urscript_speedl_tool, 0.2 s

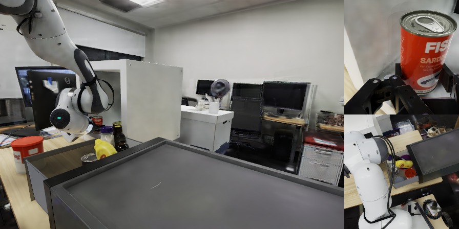R -399 290 879, -4 40 91, 100 -1 5, 53. Camera 350, 1 21 98, 100 -4 0

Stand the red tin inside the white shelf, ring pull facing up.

speedl(in_tool([0.000, 0.000, 0.000, 0.00, 0.00, 0.00]), a=5)
rq_move(217)
